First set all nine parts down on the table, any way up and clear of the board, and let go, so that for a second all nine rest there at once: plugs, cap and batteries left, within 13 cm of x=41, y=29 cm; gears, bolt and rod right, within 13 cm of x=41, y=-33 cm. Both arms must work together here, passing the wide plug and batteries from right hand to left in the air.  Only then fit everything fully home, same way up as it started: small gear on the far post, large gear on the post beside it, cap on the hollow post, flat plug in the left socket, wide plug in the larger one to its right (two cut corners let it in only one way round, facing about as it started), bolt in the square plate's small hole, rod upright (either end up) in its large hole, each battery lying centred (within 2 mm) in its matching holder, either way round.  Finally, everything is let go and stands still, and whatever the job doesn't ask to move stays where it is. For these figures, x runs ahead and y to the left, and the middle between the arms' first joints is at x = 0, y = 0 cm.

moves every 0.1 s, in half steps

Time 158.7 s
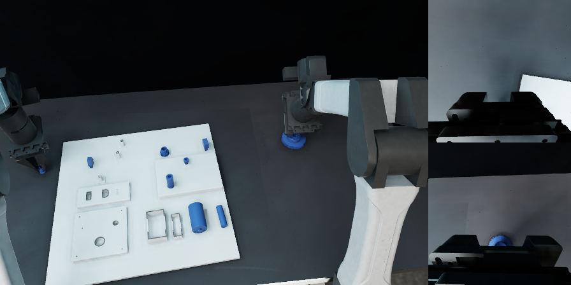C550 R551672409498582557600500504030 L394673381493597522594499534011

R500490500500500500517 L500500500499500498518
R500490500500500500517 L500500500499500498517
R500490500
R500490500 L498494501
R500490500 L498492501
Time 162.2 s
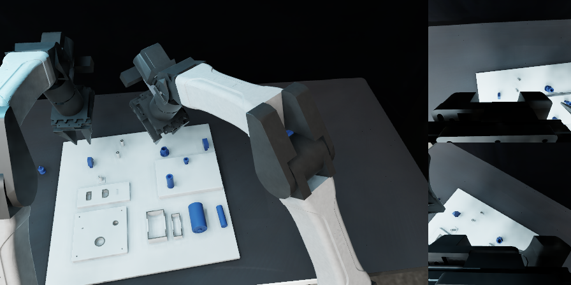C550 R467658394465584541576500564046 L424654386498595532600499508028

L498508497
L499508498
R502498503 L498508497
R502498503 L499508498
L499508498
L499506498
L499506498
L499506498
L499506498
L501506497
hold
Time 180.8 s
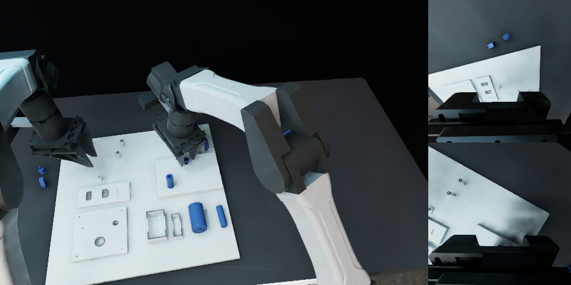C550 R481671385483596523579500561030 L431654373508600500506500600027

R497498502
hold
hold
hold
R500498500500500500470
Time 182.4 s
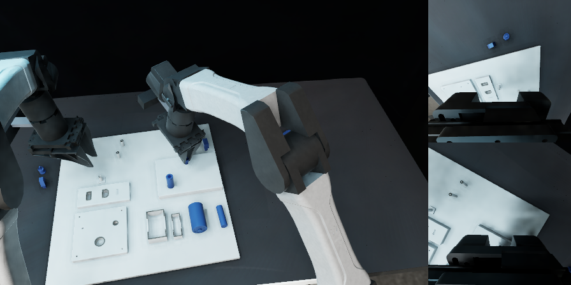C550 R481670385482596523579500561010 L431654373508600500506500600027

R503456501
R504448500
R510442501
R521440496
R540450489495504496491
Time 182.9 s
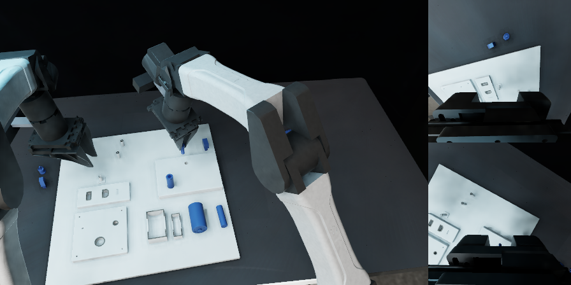C550 R478661388479594526579500561010 L431654373508600500506500600027

R552460485494506494491
R579474487494514494491
R599476493498520497491
R614476498502526499491
R611474509509528504491
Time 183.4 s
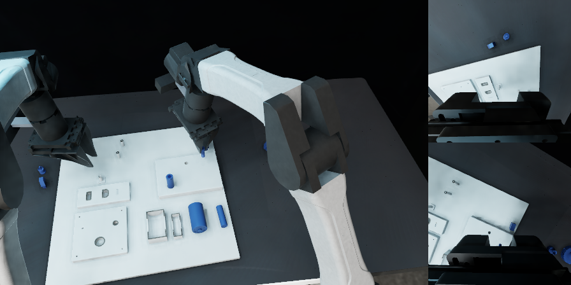C550 R493661386486597522584500554010 L431654373508600500506500600027

R600474518514528508491
R566474516514522508491
R563478518514522508491
R570480518516524507491
R587484512513526506491
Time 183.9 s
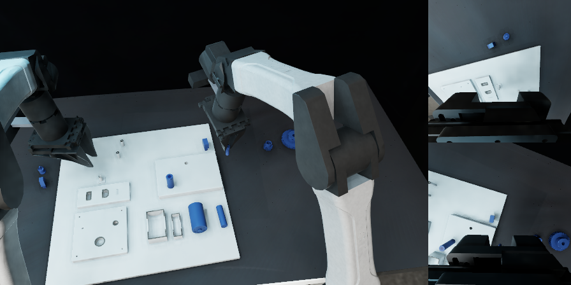C550 R507661388487596526590501543010 L431654373508600500506500600027

R576480512512524504491
R575478515515524505491
R576482512514524503491
R582484508514526503491
R586488510511526503491
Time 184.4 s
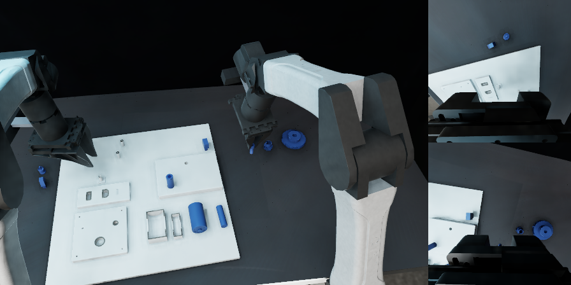C550 R522662390490595531595501530010 L431654373508600500506500600027

R583494510511524503491
R564508505508518502491
R547518499506510501491
R533518496504506500491
R524516497
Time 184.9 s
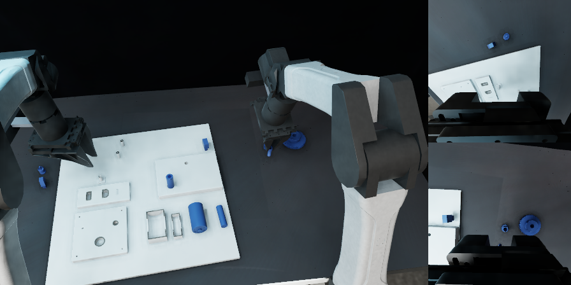C550 R532666391493594532598501521010 L431654373508600500506500600027

R521518496502502499491
R520512495
R516514492
R517520489496502498491
R515524486493502497491
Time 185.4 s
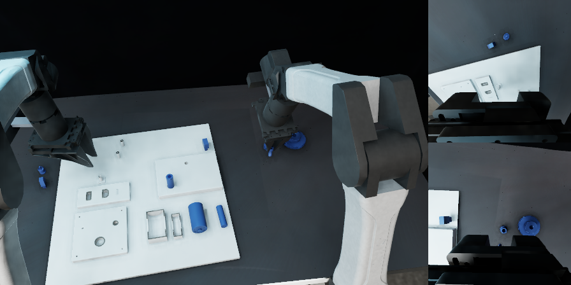C550 R533667392492594533598501520010 L431654373508600500506500600027

R516528483493500497491
R516530483491502496491
R516530483491502496491
R516530483492502498491
R516524483493502497491
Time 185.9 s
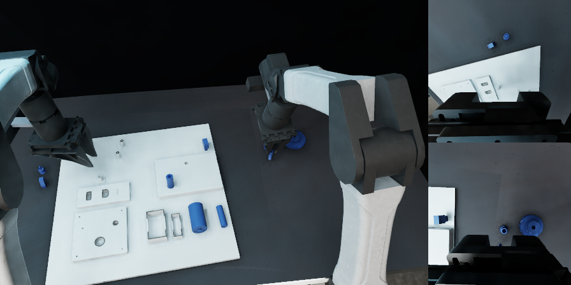C550 R533670392493595531598500520010 L431654373508600500506500600027

R515518486
R515518486
R515518486
R515518486
R515518486
R513516487
R511510491
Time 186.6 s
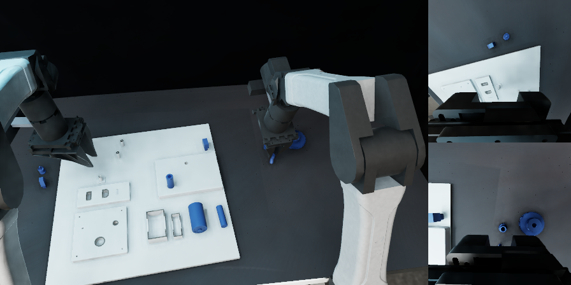C550 R534672390494595529598500520010 L431654373508600500506500600027

R505504497
hold
hold
R501500502500498500519
R501500502500498500519
R501500502500500500518
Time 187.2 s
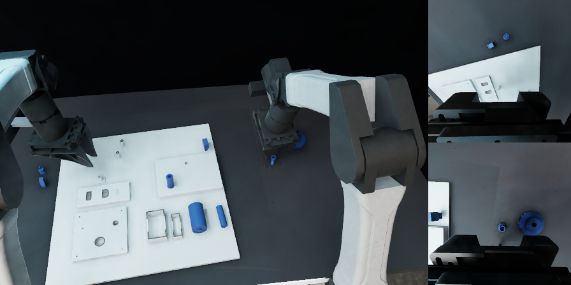C550 R535672390494596529598500520029 L431654373508600500506500600027

hold
hold
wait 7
R499482498
R499464498
R490432495
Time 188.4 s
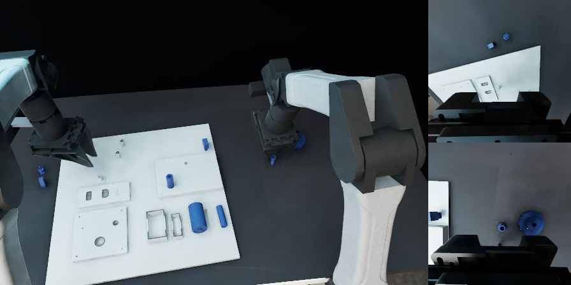C550 R535672390494596528598500520028 L431654373508600500506500600027

R480400494
R464384487503498501500
R453376477
R431396460504488500500
R417414453504482500500
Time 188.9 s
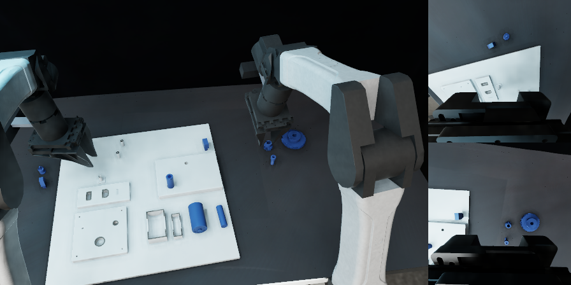C550 R527658389493596528597501523028 L431654373508600500506500600027

R398440445507472500500
R385456447508466502500
R368462445512460504500
R355464444515456505500
R350466447517454508500
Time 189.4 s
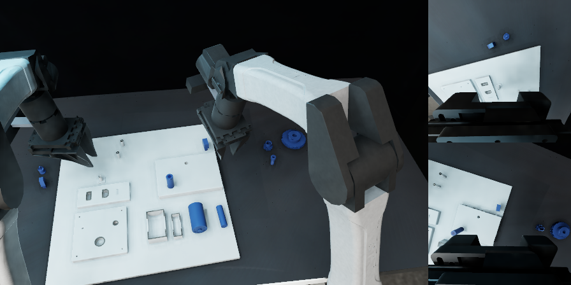C550 R505657379487596525589501545028 L431654373508600500506500600027

R344470453518454510500
R355470467519458512500
R361476477517460513500
R393486486514468510500
R421490490510476508500
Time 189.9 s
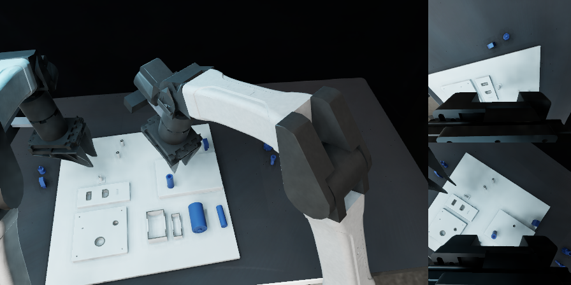C550 R478655369475593526574501568028 L431654373508600500506500600027

R453488496508484505500
R469484503508490505500
R474482504506492506500
R478482502506494506500
R478484502506494506500
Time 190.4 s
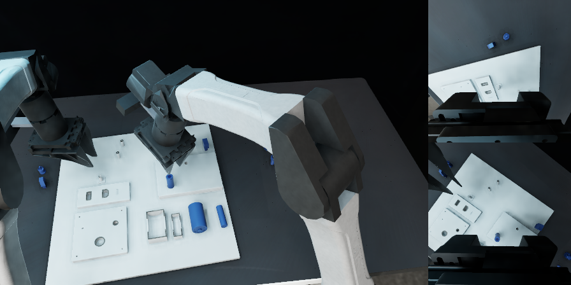C550 R475655368474593526571500570028 L431654373508600500506500600027

R479484501506494506500
R479486501505494504500
R484488501505496504500
R491492501
hold
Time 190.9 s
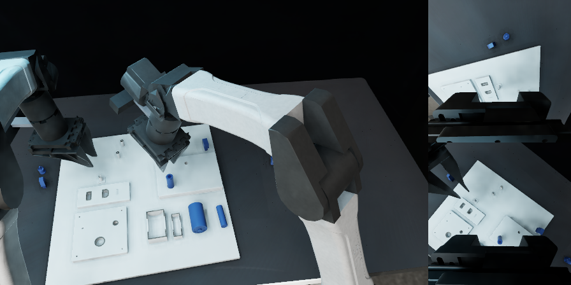C550 R472653369471592528569500572028 L431654373508600500506500600027

hold
R504502500
R504502500
R504502500
R503502498
R504502500
R503502498
R503502498
R504502500
R503502498
R503502498
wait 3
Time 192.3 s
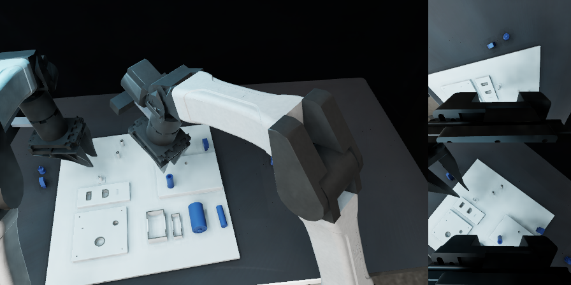C550 R472654368472592527569500572028 L431654373508600500506500600027

hold
R501510502499500498500
R499522503496500498500
R499538503494500494500
R500552504493502493500
R499564503490500492500
R501564502490500492500
R501548502493500493500
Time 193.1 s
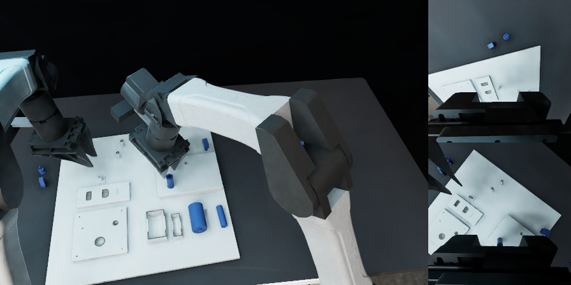C550 R472660369474593525569500572028 L431654373508600500506500600027

R501540502494500494500
R499536503494500494500
R499538503494500494500
R499536503494500494500
R499534503495500496500
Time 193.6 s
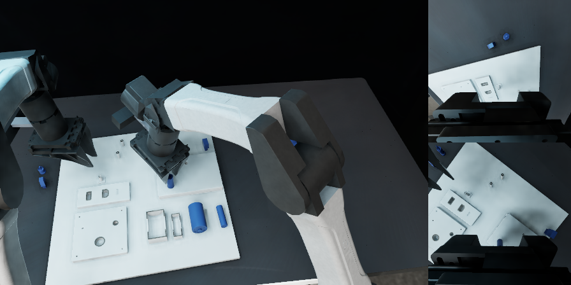C550 R472665368477595523569500572028 L431654373508600500506500600027

R498530504
R498532504496500498500
R499532503495500496500
R502530499494500494500
R502526499495500496500
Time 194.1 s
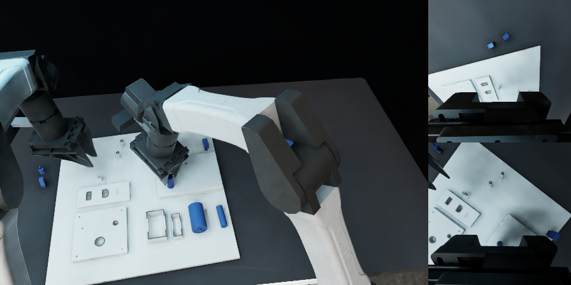C550 R472667369477595522569500572028 L431654373508600500506500600027

R503520501
R501518502
R500518500
R500516500
R501510502
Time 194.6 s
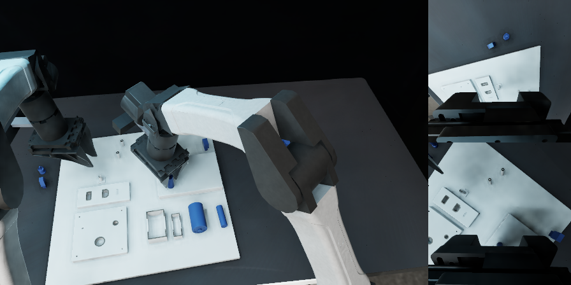C550 R472669368479595521569500572028 L431654373508600500506500600027

hold
R499496503
R499496503
R499496503
R499496503
R498496501
R497496502
R498496501
R498496501
R498496501
R498496501
R498496501
R498498501
R498498501
R498496501
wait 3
R498498501500500500472
R498498501500500500472
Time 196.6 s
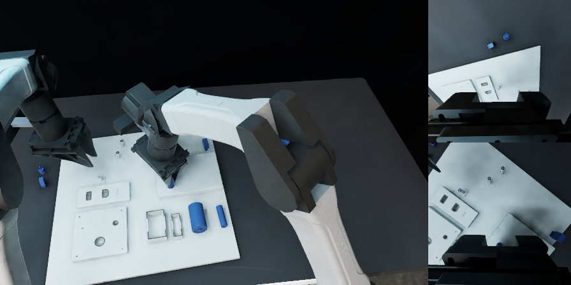C550 R472670368479595521569500572015 L431654373508600500506500600027

R498498501500500500486
R501498502500502500488
R501498502502502499488
R501498502502500499488
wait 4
R500486500
R500472500
R500456500
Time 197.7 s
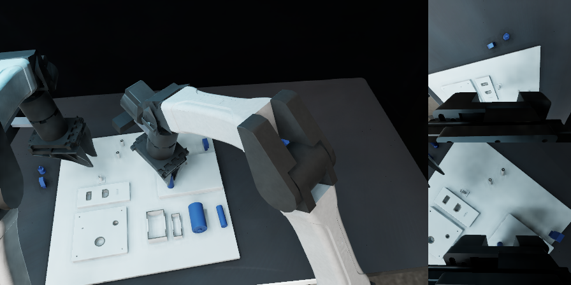C550 R472668368478596520569500573014 L431654373508600500506500600027

R502446499
R506440499
R514436496
R538448489495504496490
R555454487497508495490
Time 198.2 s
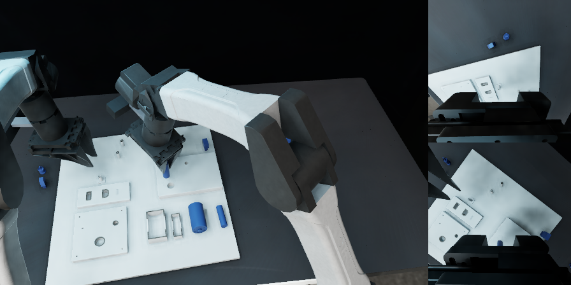C550 R471659371476595522569500572014 L431654373508600500506500600027

R581466490498516497490
R600478490499522498490
R610492491499526498490
R604500501501530502490
R596502507505530504490
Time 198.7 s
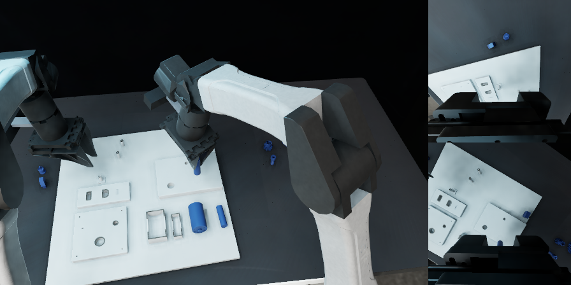C550 R488656371481595523577501563014 L431654373508600500506500600027

R563498503507522503490
R561496504508522505490
R565496507509524504490
R585502504508528505490
R570500504506524501490
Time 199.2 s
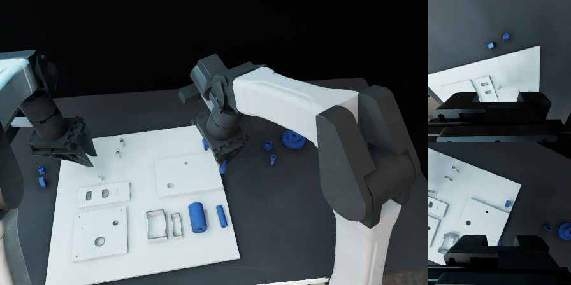C550 R504657373483595528587501549014 L431654373508600500506500600027

R571500505507524503490
R570502504508524502490
R586506499507528503490
R569502497506524501490
R569502502506524501490
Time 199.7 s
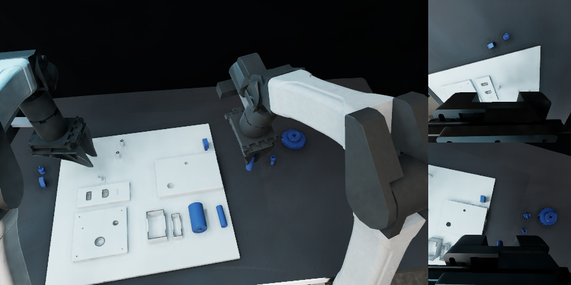C550 R519657375487594533594500535014 L431654373508600500506500600027

R571504501506524501490
R585508497506526501490
R568506496506522501490
R566504497506520501490
R567504498506520501490
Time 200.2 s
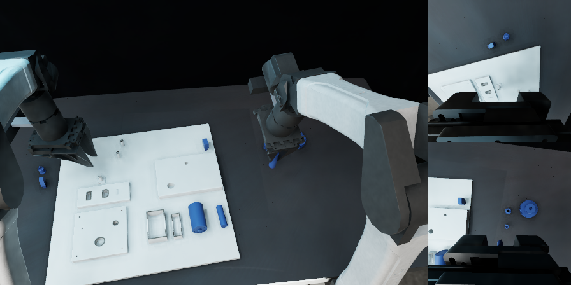C550 R533658377492593537598500521014 L431654373508600500506500600027

R552506494506516501490
R555518490503514501490
R544528487500510500490
R532526487
R525532487497502499490
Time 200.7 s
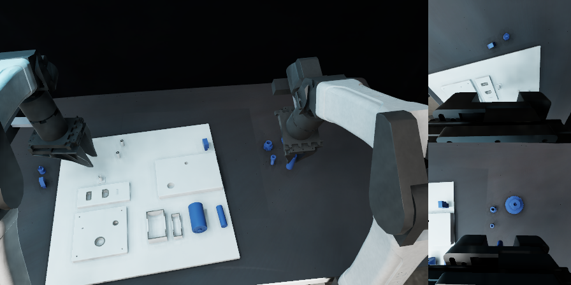C550 R543660378496592538599500511014 L431654373508600500506500600027

R518538487494498499490
R514544484493498500490
R510546482490498499490
R506548480487498498490
R501550476486498499490
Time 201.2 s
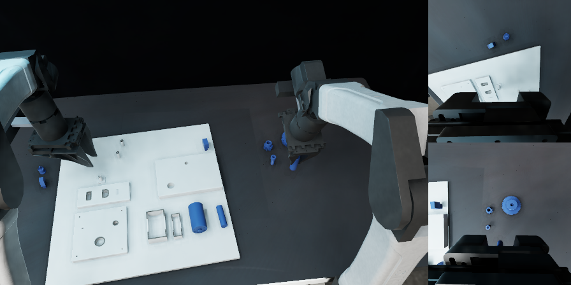C550 R545663379497592538599499511014 L431654373508600500506500600027

R500548474486498499490
R502544473486498499490
R502544473486498499490
R502542473486498499490
R502542473486498499490
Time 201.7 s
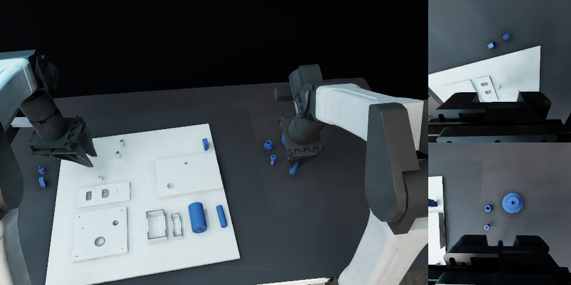C550 R545666378497594535599499511014 L431654373508600500506500600027

R502540473488498500490
R500536474488498500490
R500534474488498500490
R501532476488498500490
R501530476491498501490
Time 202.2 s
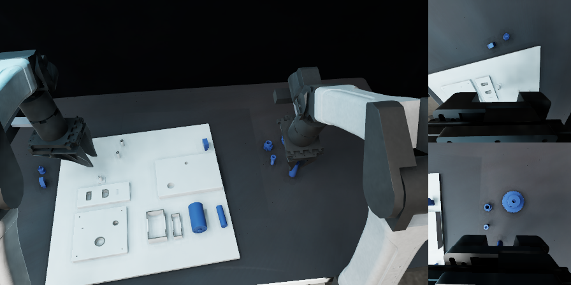C550 R545667378497594534599499511014 L431654373508600500506500600027

R501528476491498501490
R500528477491498501490
R501522478491498501490
R499514487
R499508494
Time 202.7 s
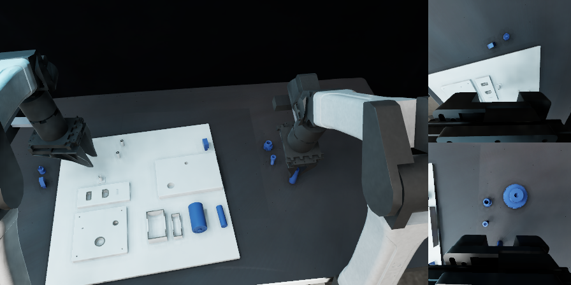C550 R546670375497595530599499512014 L431654373508600500506500600027

R499504498
R499502498
hold
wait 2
R501498502500502500518
R501498502500502500518
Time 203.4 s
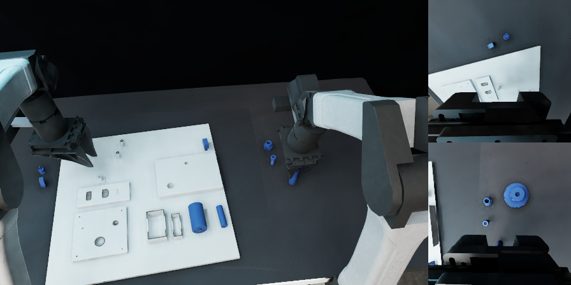C550 R545671375497596529599500512023 L431654373508600500506500600027

R501498502500502500518
hold
hold
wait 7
R498482501
R499466503502500499500
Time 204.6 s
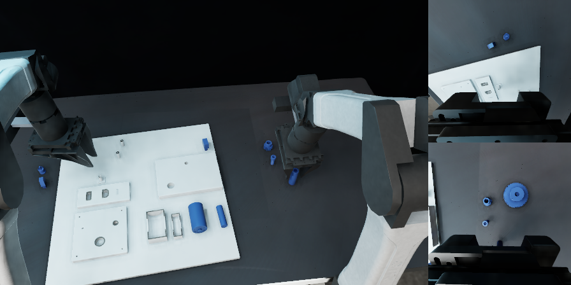C550 R545670375497596529599500512031 L431654373508600500506500600027

R498440501
R496418500
R486408499
R476406499502498499500
R461426501502496499500
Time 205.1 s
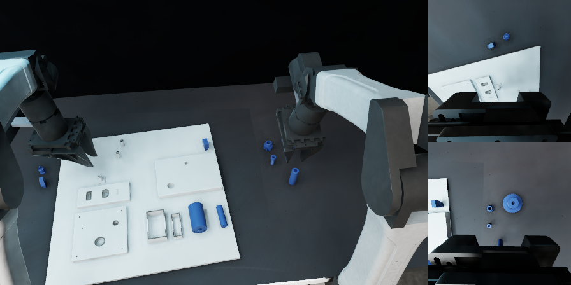C550 R544659379496595531599501511031 L431654373508600500506500600027

R444446501502494499500
R419468513503490501500
R404486527502490499500
R382500545503490498500
R368508553504492500500
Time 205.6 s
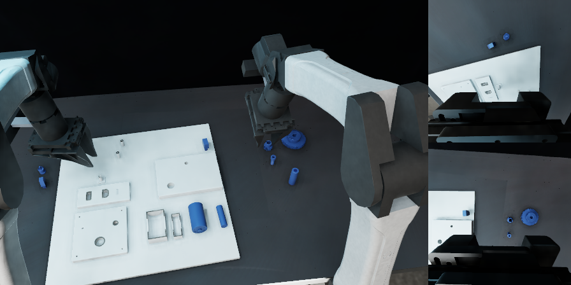C550 R528654386492594534598502518031 L431654373508600500506500600027

R361504557506492499500
R362500562509492499500
R377498555509494499500
R394500545506494499500
R429502525
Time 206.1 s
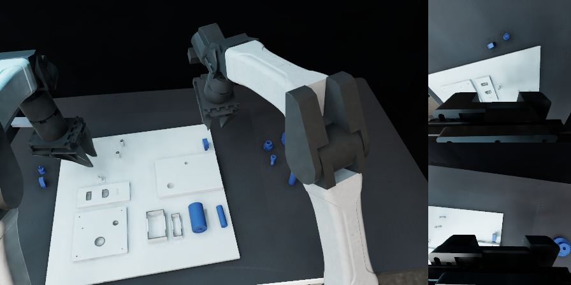C550 R497655401485591539596505527031 L431654373508600500506500600027

R452502513501498494500
R479502496497500492500
R494502487497500492500
R499502487497500492500
R499502487497500492500
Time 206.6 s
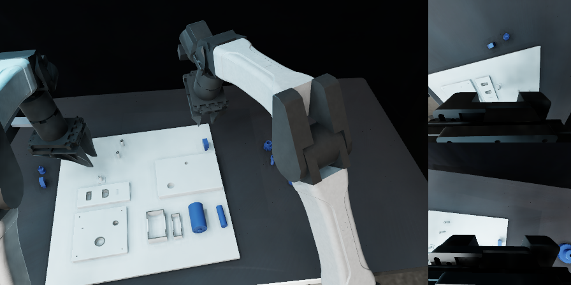C550 R493655404485590540596504527031 L431654373508600500506500600027

R499502487497500492500
R497502488499498494500
R495502489
R497502492
R501502497
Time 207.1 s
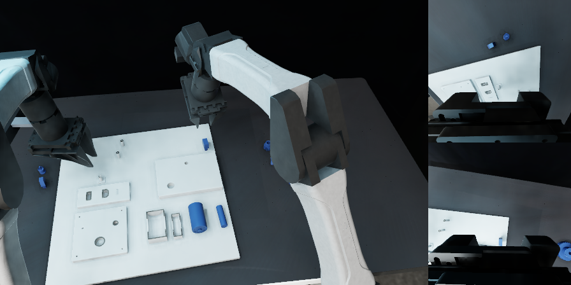C550 R492656402487591540596502527031 L431654373508600500506500600027

hold
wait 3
R500514500497500499500
R501528502496502498500
R502548503493504497500
R503558505491504496500
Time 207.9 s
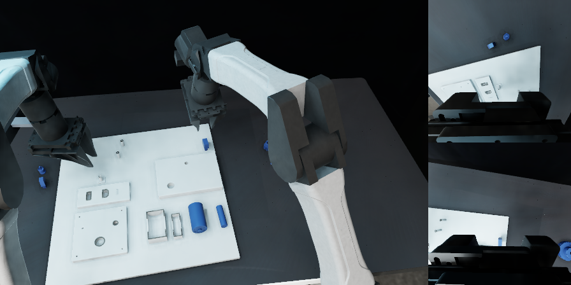C550 R493658402488592538596501527031 L431654373508600500506500600027

R504558507492504495500
R503548508494504499500
R499534510
R497524511501504502500
R496522512
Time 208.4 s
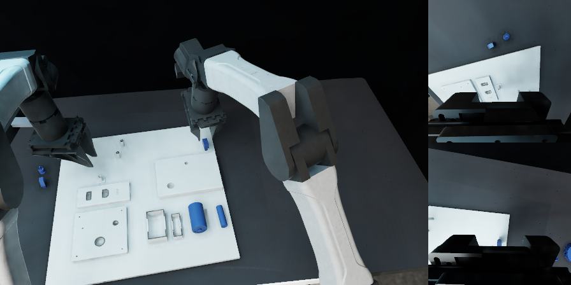C550 R493666401491594533596500526031 L431654373508600500506500600027

R497528511501504502500
R497530511
R496530512501502502500
R496530512
R496524512
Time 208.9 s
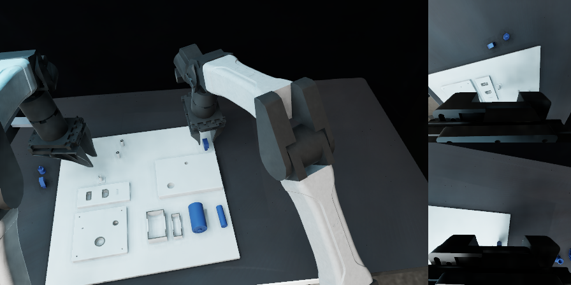C550 R493670401493595531597499526031 L431654373508600500506500600027

R497516514
R497510514
R496510512
R496510512
R497510511
R498510508
